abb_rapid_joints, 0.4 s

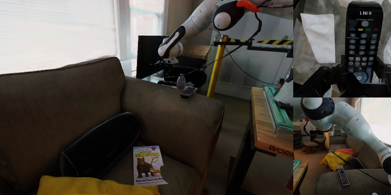R joints -2 73 -26 -64 28 129 136, 691 -246 384, -6 -4 -100, 27 -96 2, 48. Camera 235 795 756, 49 -77 -41, -84 -54 1
MoveAbsJ [-1.5,72.5,-26.2,-64.3,28.3,128.7,135.9], vmax, fine, tool0;
g_MoveTo 47.8;

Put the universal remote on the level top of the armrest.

MoveAbsJ [-1.1,70.1,-26.3,-67.5,28.2,127.5,134.6], vmax, fine, tool0;
g_MoveTo 7.0;
